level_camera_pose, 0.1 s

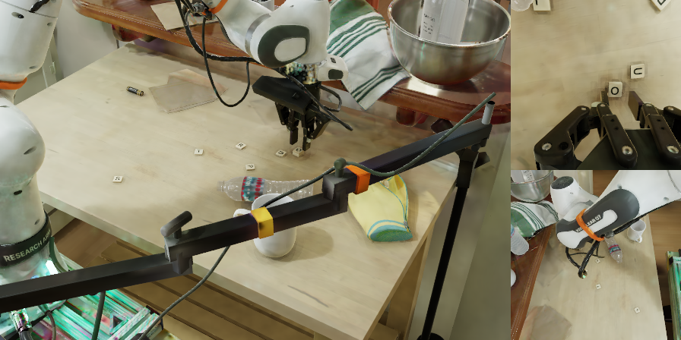R 99 780 1144, -1 100 0, -75 0 66, 33. Camera 811, 0 60 80, 100 0 0
R525695536499600500425500566033

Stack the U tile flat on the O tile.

R518690534500600500421500561033
